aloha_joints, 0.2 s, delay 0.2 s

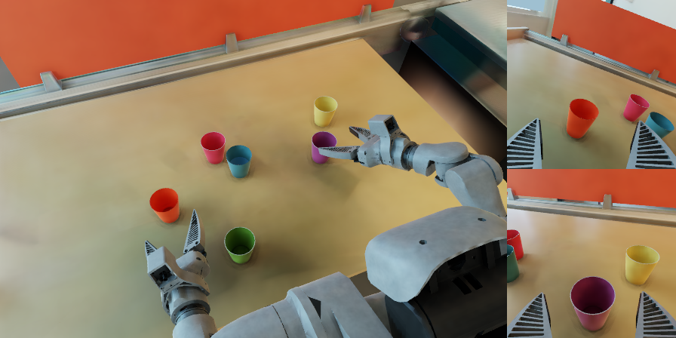R joints -94 -20 22 -147 18 -66 24, 504 -250 126, 80 28 -52, 33 -94 0, 119. L joints 140 -18 -9 -166 -16 31 -11, 357 263 169, 93 1 -37, 13 -94 31, 119. Camera -57 209 903, 56 -20 -80, -34 -94 0
[2.449, -0.310, -0.160, -2.903, -0.288, 0.536, -0.197, 0.99, -1.633, -0.356, 0.376, -2.562, 0.313, -1.147, 0.416, 0.99]

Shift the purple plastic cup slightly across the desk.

[2.449, -0.310, -0.160, -2.903, -0.288, 0.536, -0.197, 0.99, -1.617, -0.361, 0.339, -2.518, 0.304, -1.116, 0.397, 0.99]
